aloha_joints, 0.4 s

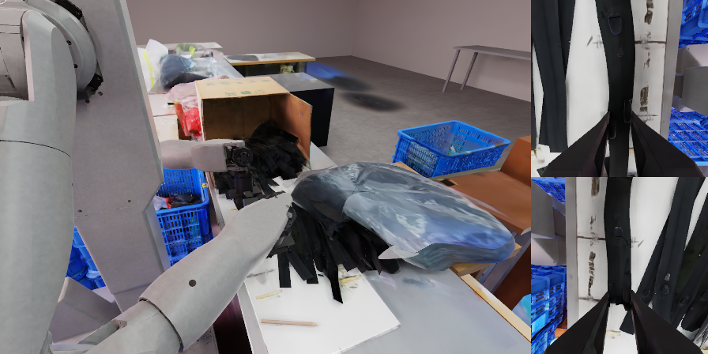R joints 4 -47 26 116 30 -31 77, 363 -203 38, -2 29 -96, 100 4 -1, 30. L joints 2 18 -37 -110 -63 39 92, 360 -13 23, -4 -26 -97, -100 7 3, 30. Camera 174 -689 628, 30 79 -54, 94 -35 0
[0.030, 0.322, -0.646, -1.922, -1.104, 0.679, 1.611, 0.34, 0.062, -0.828, 0.452, 2.024, 0.518, -0.542, 1.343, 0.34]

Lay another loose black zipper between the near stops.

[0.087, 0.265, -0.728, -1.956, -1.197, 0.772, 1.680, 0.00, 0.176, -0.938, 0.314, 2.083, 0.434, -0.507, 1.319, 0.00]
